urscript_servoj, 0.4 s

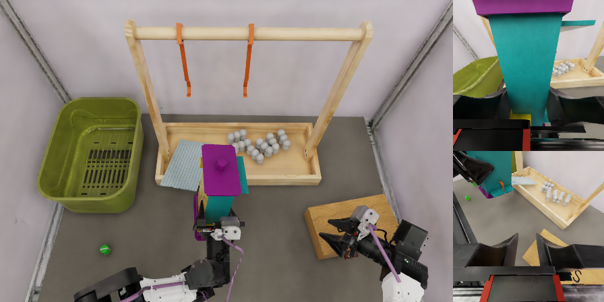R joints -31 62 44 -41 -73 -58, 263 -281 200, 61 75 -26, 77 -63 -1, 42. L joints -65 104 44 84 -65 33, 315 24 230, 99 4 16, 7 -98 -17, 64. Camera 4 -2 1050, 50 0 -86, 1 -100 1
servoj([-0.5361, 1.0794, 0.7752, -0.7214, -1.2739, -1.0197]) # right
rq_move(132) # right
servoj([-1.1294, 1.8066, 0.7746, 1.4667, -1.1373, 0.5744]) # left
rq_move(69) # left

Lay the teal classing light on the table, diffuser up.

rq_move(128) # right
servoj([-1.1558, 1.8299, 0.7421, 1.4094, -1.0399, 0.7146]) # left
rq_move(190) # left
